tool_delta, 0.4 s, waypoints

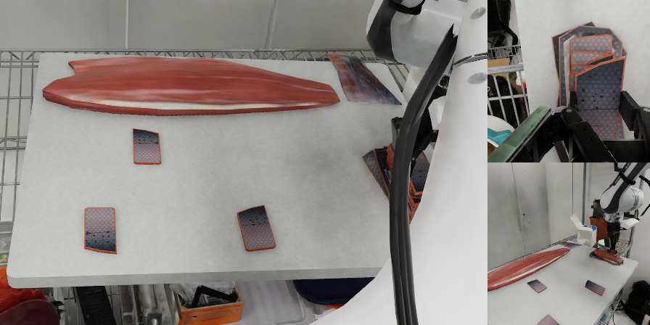R 364 650 788, 1 100 -4, -100 1 -10, 45. Camera 744, 8 64 76, 99 -13 0

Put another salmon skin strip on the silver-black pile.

R487495501499496500460
